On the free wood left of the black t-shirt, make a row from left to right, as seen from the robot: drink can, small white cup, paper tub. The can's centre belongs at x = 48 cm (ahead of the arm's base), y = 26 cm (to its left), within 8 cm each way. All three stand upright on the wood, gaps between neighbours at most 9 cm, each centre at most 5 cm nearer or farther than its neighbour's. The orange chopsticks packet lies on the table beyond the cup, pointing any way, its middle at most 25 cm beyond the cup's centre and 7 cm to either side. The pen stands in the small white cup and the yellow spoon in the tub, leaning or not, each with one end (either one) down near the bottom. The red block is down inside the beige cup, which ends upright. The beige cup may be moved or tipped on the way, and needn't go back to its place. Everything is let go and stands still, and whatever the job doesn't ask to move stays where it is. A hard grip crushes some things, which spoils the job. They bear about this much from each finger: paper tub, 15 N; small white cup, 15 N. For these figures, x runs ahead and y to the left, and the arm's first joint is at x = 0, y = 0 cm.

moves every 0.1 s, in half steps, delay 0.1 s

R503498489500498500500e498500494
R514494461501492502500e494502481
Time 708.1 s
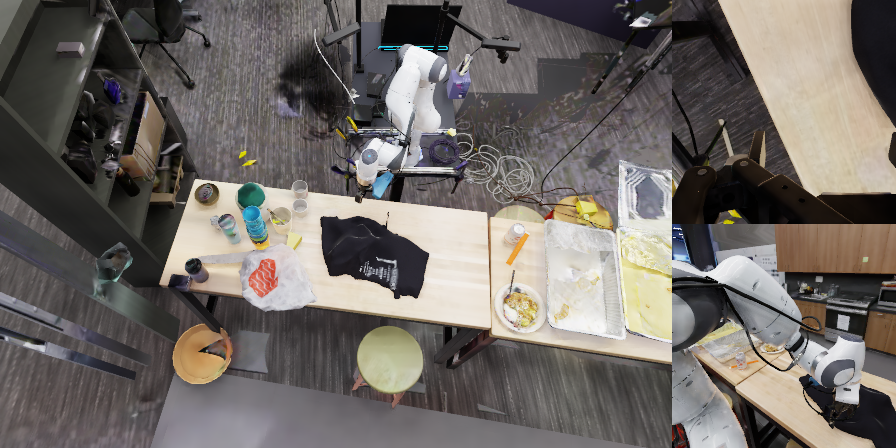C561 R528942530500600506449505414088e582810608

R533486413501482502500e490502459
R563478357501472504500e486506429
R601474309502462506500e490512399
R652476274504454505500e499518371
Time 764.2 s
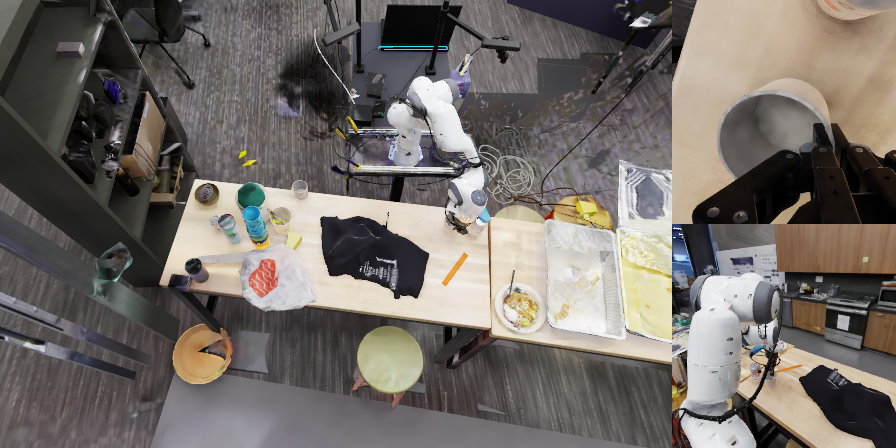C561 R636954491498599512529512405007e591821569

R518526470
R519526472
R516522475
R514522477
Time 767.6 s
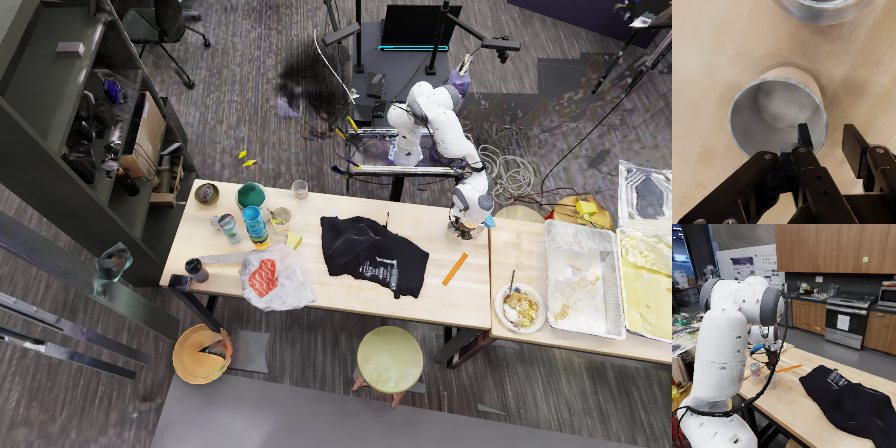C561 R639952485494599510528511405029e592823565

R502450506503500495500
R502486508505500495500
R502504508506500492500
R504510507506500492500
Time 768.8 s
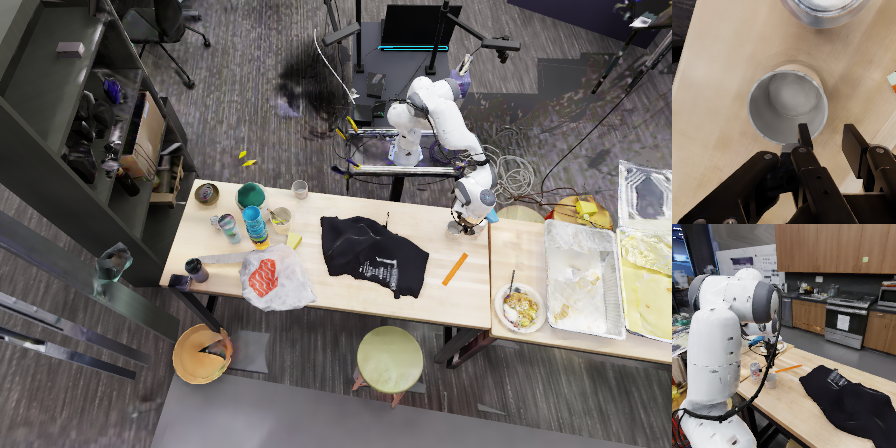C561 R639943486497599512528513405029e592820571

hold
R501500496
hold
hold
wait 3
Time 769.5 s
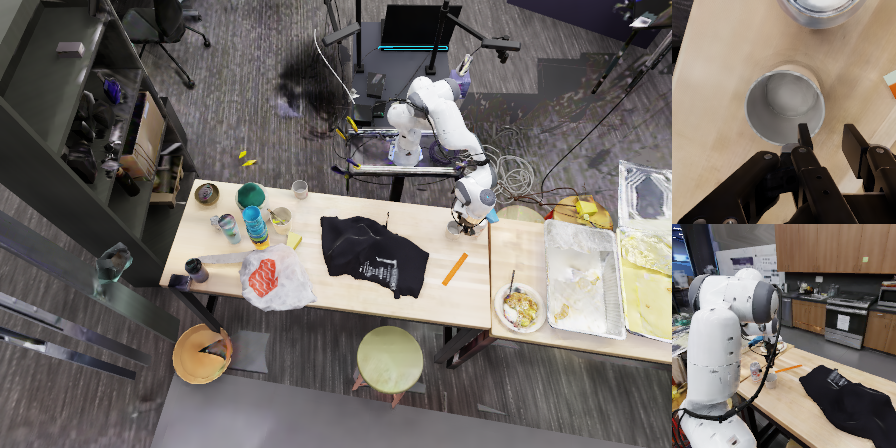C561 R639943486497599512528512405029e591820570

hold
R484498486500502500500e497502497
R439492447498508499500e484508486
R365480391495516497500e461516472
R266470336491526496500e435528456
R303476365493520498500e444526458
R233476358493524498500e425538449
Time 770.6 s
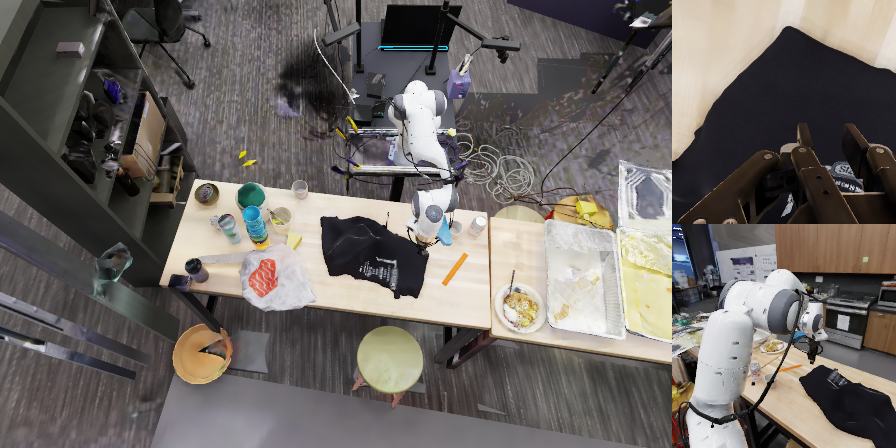C561 R576936454501600501506501400029e575825564

R255478466500518508500e438536474
R139468497499526513500e409548478
R242478507503518510500e432538482
R139466555502524516500e406550492
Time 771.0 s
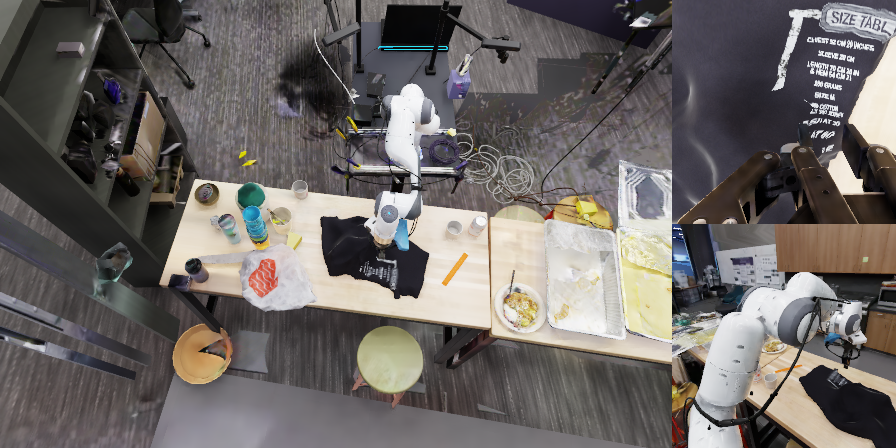C561 R528932452497600497493497400029e564830563

R247476545505516511500e433540490
R161462603507522517500e411552501
R265474580508516512500e437542497
R200460638509520518500e417550509
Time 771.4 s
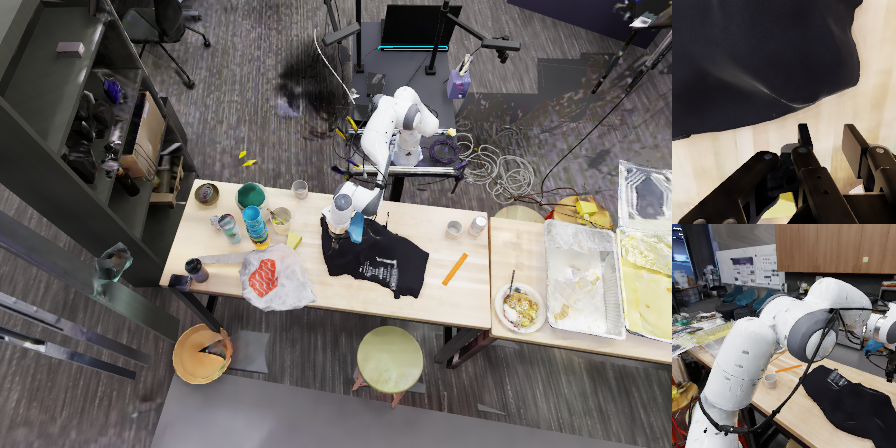C561 R487928463491600497483495402029e553834564

R296472600510514514500e443540504
R253460654513516517500e429546514
R249456684516518518500e425550521
R311464646515512515500e442542515
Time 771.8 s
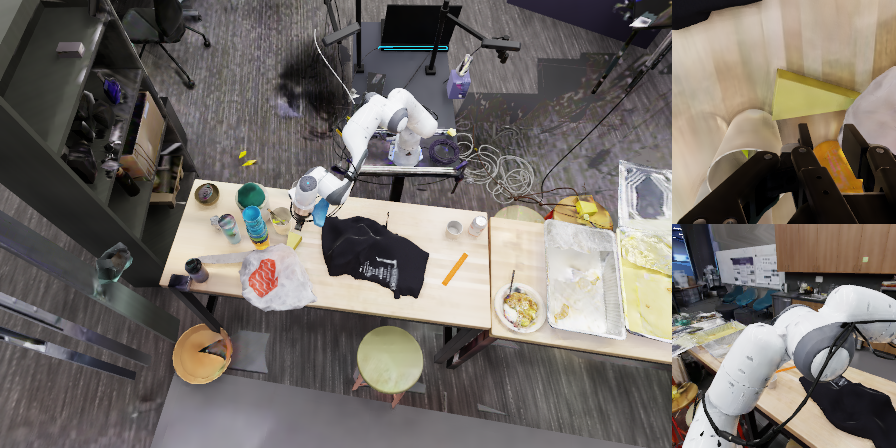C561 R449922483483599499474495404029e543838568

R336468640516512512500e446542515
R394476595515508508500e462536505
R438484553512504507500e476528496
R469490523511502503500
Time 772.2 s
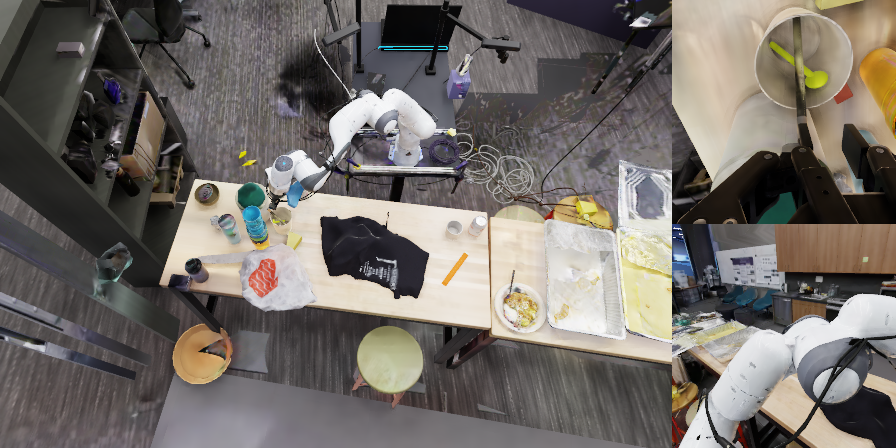C561 R423918506478597504467496406029e536842572

R490494507511500501500
R495494505511500501500
R495494505511500501500
R496494507511500501500
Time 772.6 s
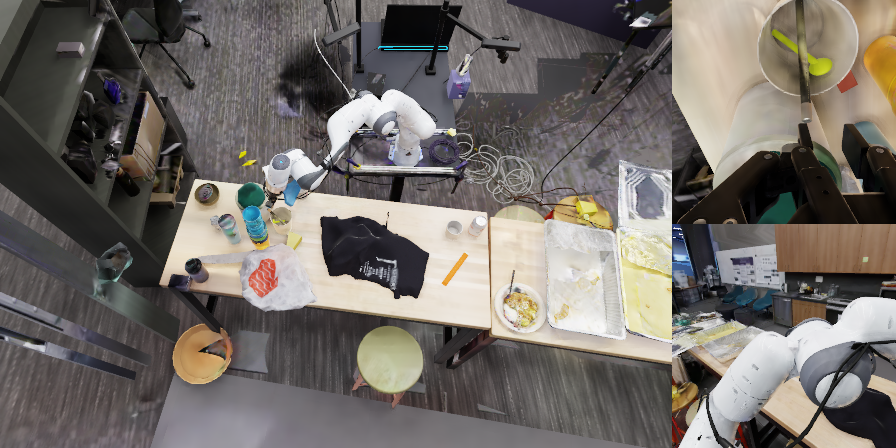C561 R422918506478597505467497406029e534843572

R495494505509500502500
R495496504505500503500
R497498503
R499500504
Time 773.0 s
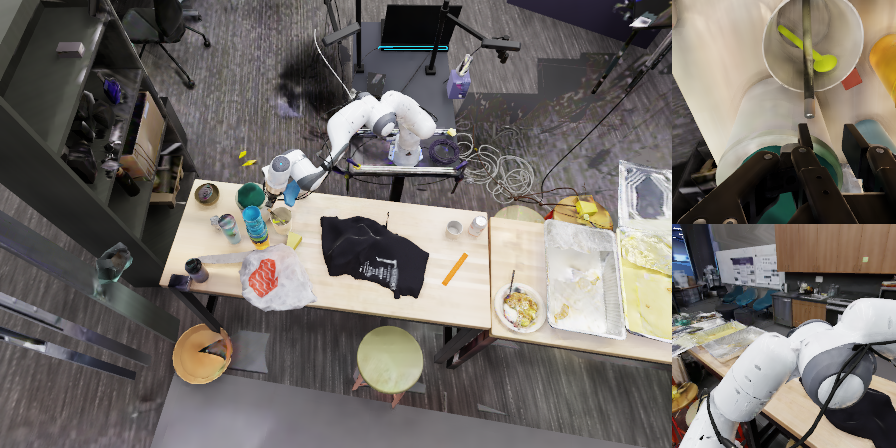C561 R421917506477597508468500405029e534844571

hold
hold
hold
hold
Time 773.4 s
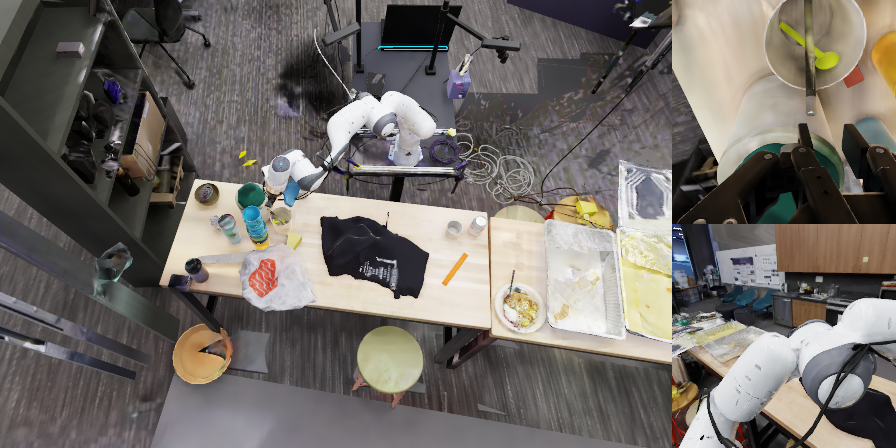C561 R421917507477597508468500405029e534845571

hold
R496526501
R491552505
R485574506
R480582504
R482568501
R482556501
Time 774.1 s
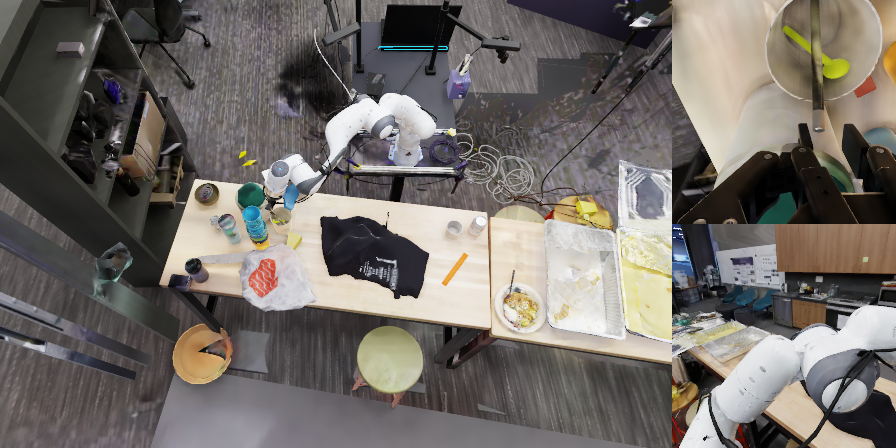C561 R420926508478597509467502405029e532847570

R484542501
R484536502
R486530502
R488526501
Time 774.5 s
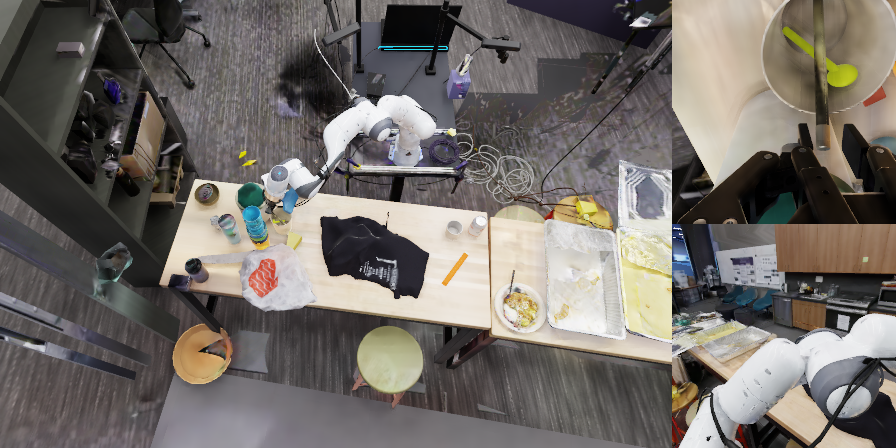C561 R419933508478597510467502405029e531850570

R488522501
R488522501
R488522501
R488522501
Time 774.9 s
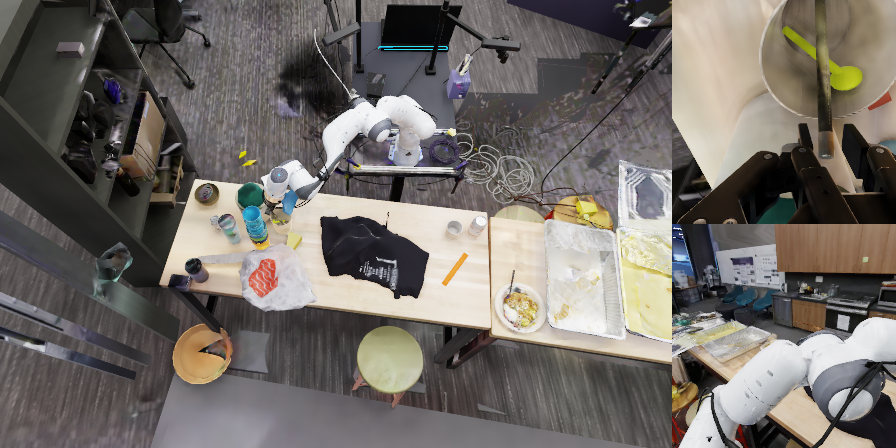C561 R418936509478597509467502405029e530852569

R489520499
R489514499
R491508498
R491504498
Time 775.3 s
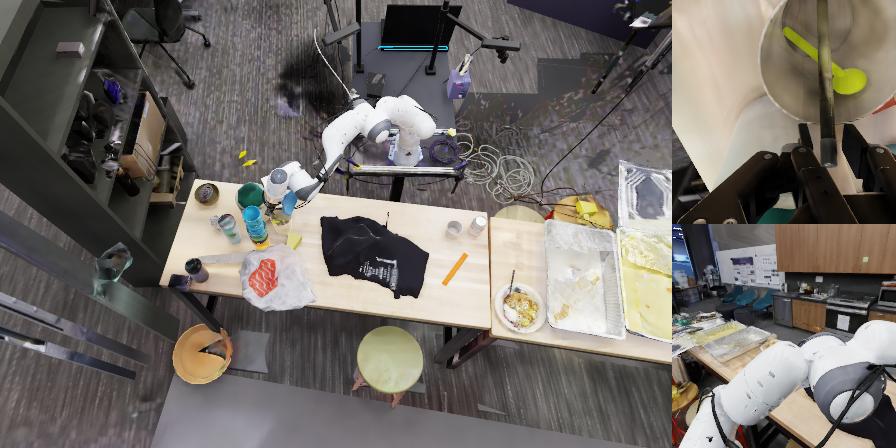C561 R418938509478597510468502405029e529853569

R491502498
R491502498
R494504500
R498504501
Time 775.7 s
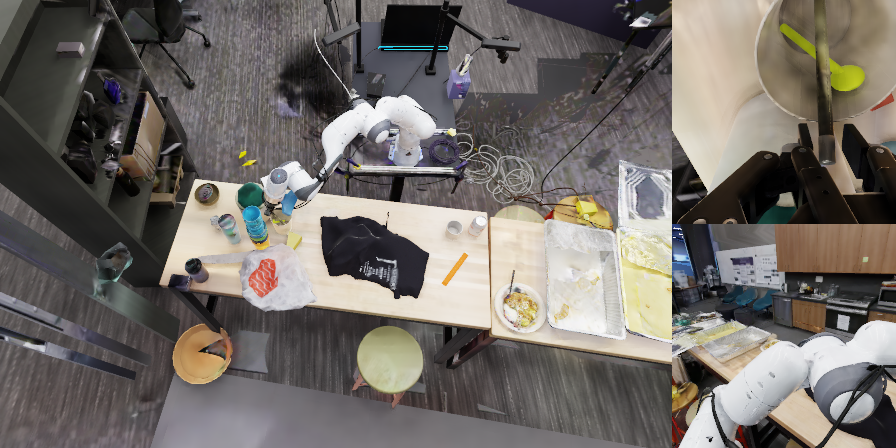C561 R416938509477597509467501405029e529853569

hold
R504502499
R503500497
R503498497
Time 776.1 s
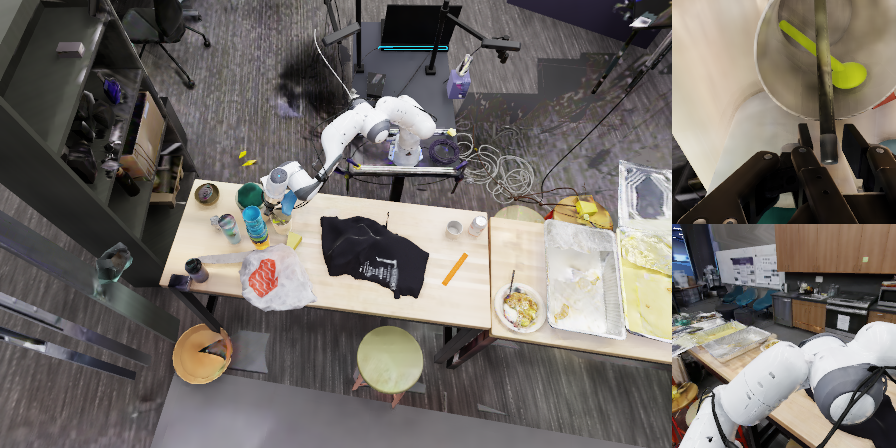C561 R416939509476597508467500405029e529853570

hold
hold
hold
hold
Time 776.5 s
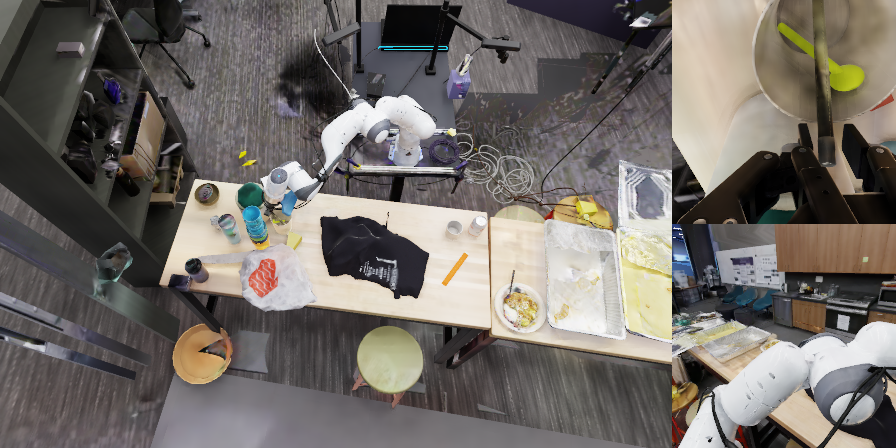C561 R416939508476597508467500405029e529853570

hold
R502496501499500498471
R502496501499500498471
R502496501499500498475
R502496501499500498484
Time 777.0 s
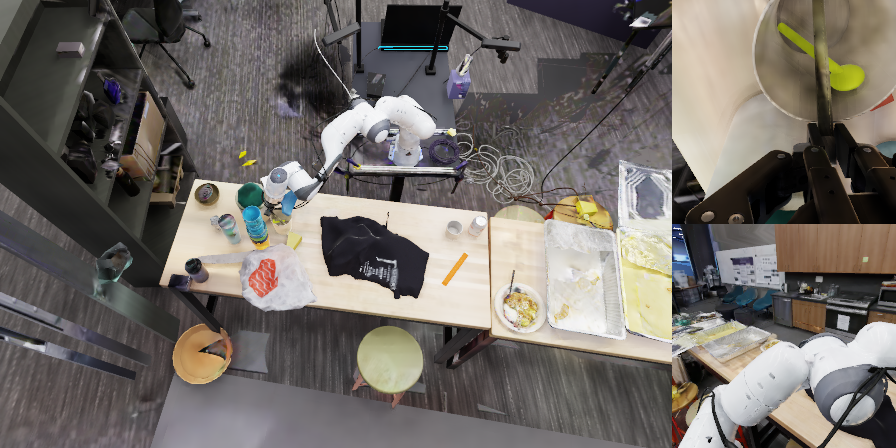C561 R416939509477597507467499405011e529853570

R502458499499500498490
R502420499499500498490
R504386501501500498490
R506368500
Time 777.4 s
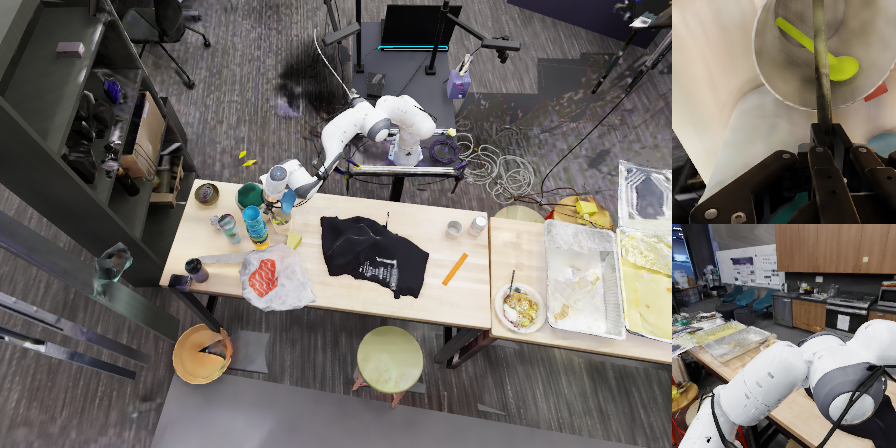C561 R416933508476597507467499406011e529851570

R507366502
R506372500
R509378502501496496490
R513382501501494496490
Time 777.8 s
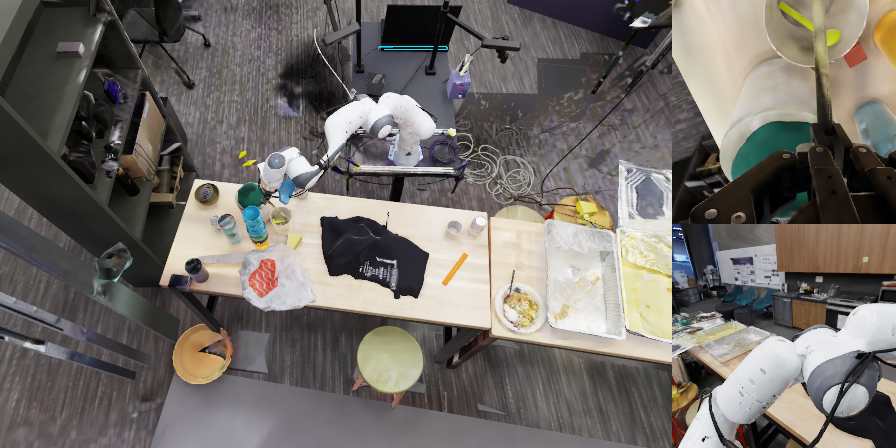C561 R416912509475597508465499406011e532847572

R515384500498494494490
R516382499498494494490
R513420496498494494490
R510458491498494494490
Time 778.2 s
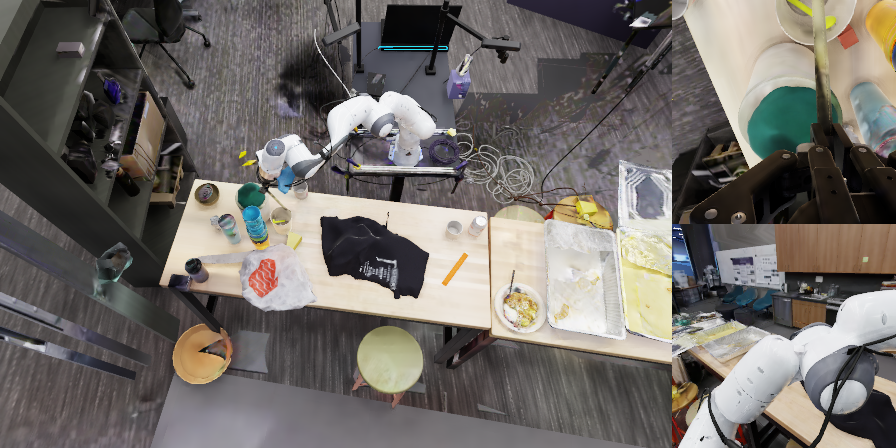C561 R417893511475596509465500406011e532846572

R506494486498494494490
R504512484498494494490
R501516483496494495490
R502516485496494495490
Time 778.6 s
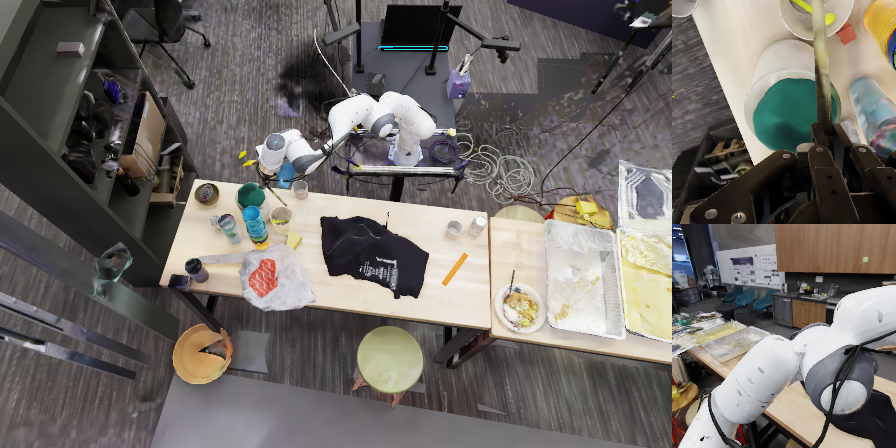C561 R418889512476597509466500406011e532846572

R501510487
R500502492
R499496496
R500494500
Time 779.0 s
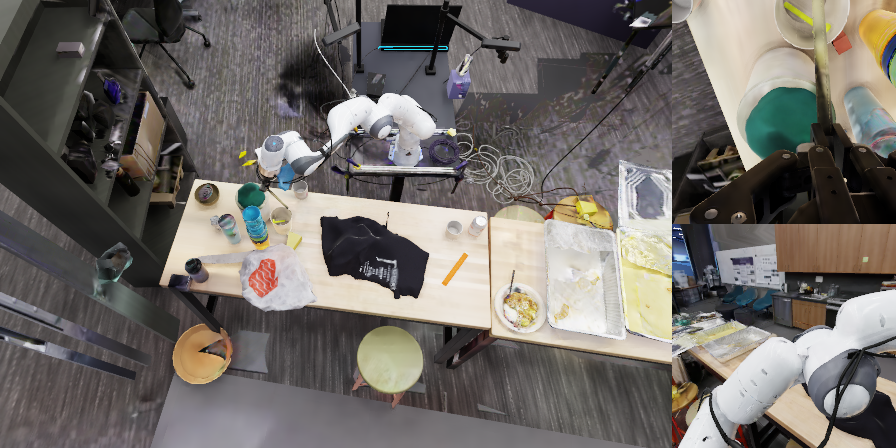C561 R419891510478597507468500405010e531848571

R501496502
hold
hold
hold
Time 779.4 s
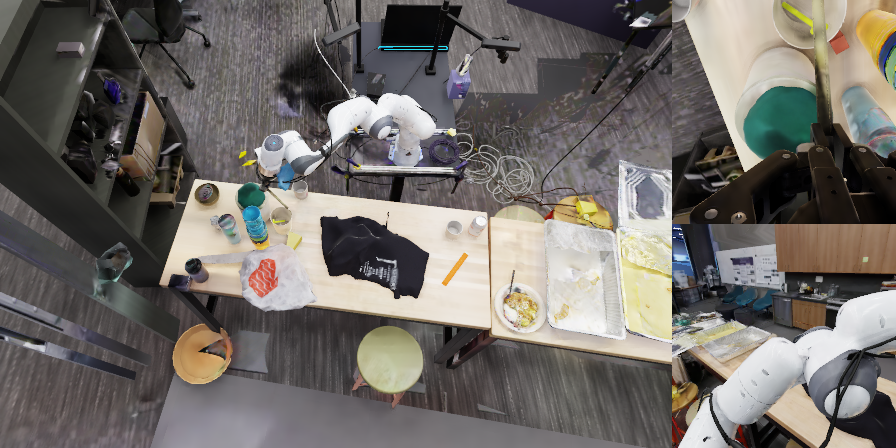C561 R418890509477597507468499405010e531849571

R508502491502498499490e505498496
R532504458502488499490e515492487
R569510407501472498490e533482476
R618516354503454497490e554468464
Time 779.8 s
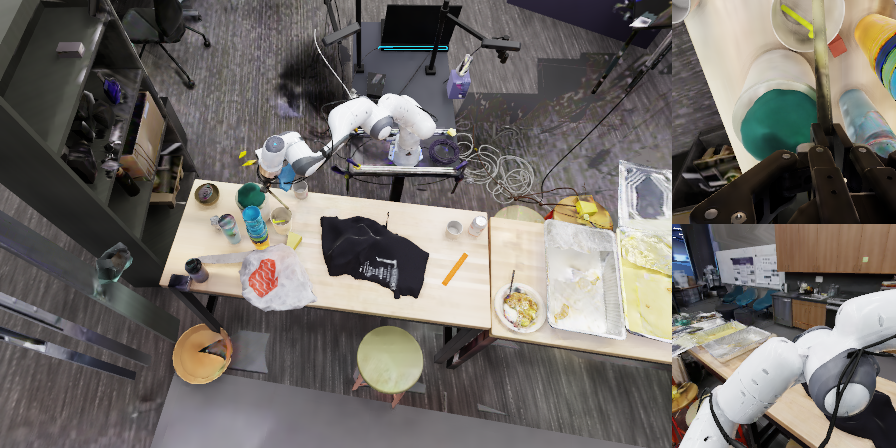C561 R421890506478597506471500404010e532848569

R670524310503436495490e579452457
R725526282503420497490e602436458
R674516350503440497490e583440478
R711518357503432497490e594428488
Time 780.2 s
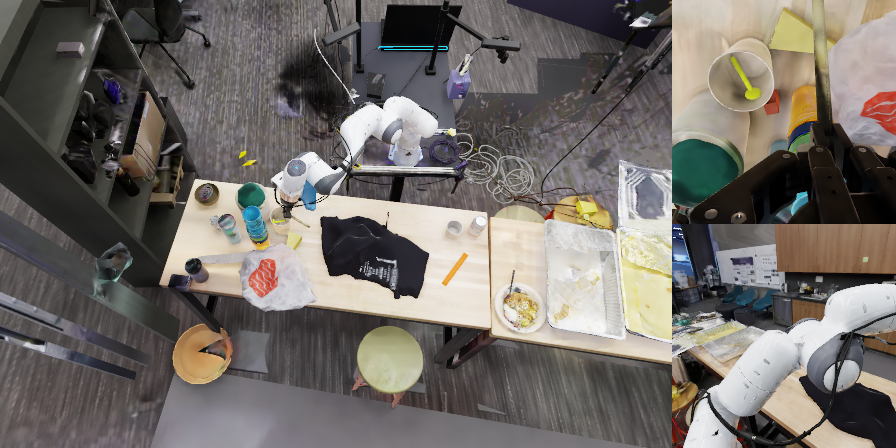C561 R446894475480598501503501400010e541846561

R756524356503416497490e610420498
R702520399501434498490e588428508
R767526394503422497490e608422513
R824532403503406497490e622416526
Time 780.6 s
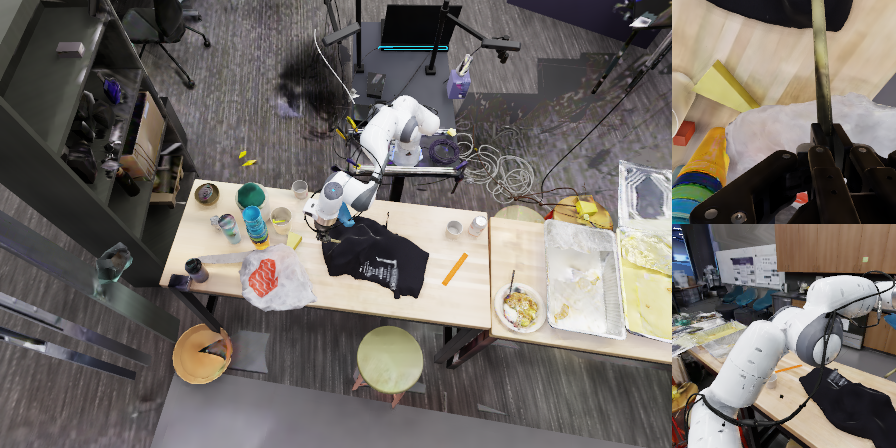C561 R485898448484599495544503410010e557840556

R755526439501426498490e596428531
R806530456500418500490e608422544
R700520493498442501490e573438546
R764528506500424500490e585432557
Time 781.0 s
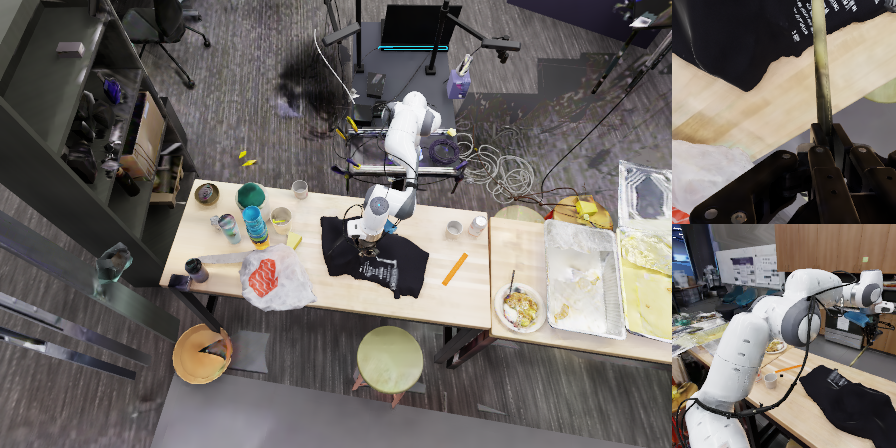C561 R525902435488599491574502432010e570834556

R826536527499408498490e597428570
R761528532498426499490e576440563
R794534561498418499490e580438577
R800536597498410499490e574438591
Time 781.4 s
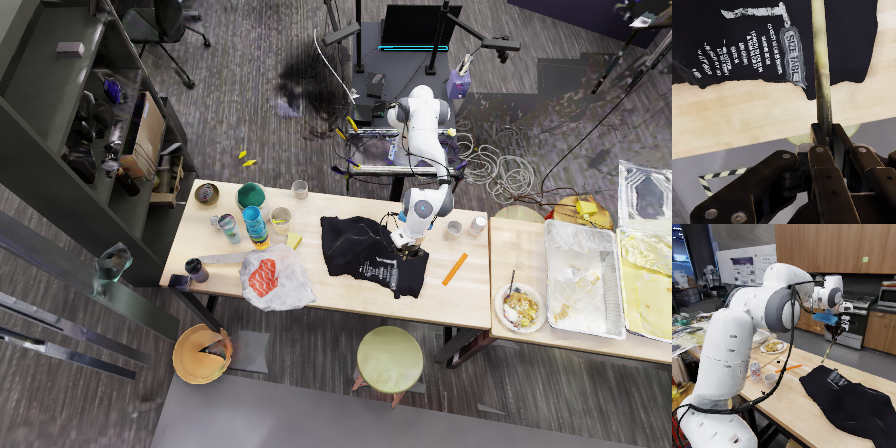C561 R569907434495599489594501467010e583827560

R718528587496430499490e552448579
R731530615496428499490e548448588
R726532635496422499490e540450595
R732538658496416499490e535452600
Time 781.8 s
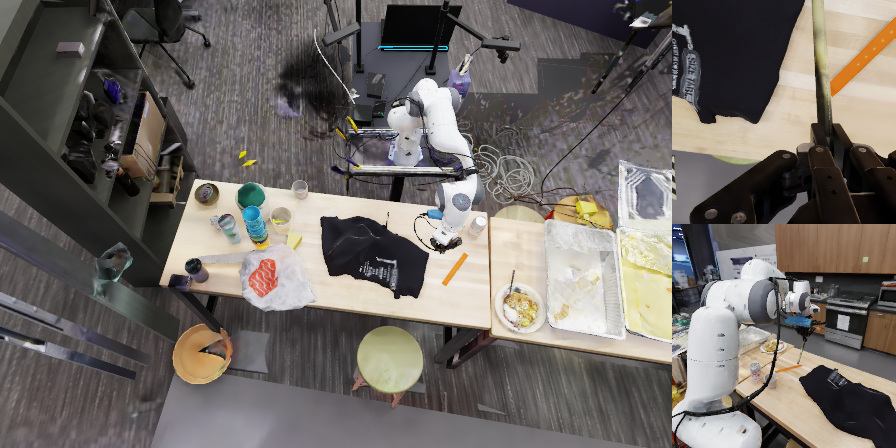C561 R609913444501599489600500506010e593822568

R665526627494440500490e520462584
R639522629494446500490e510466580
R607518619493450498490e501470575
R595518612493452498490e499472569
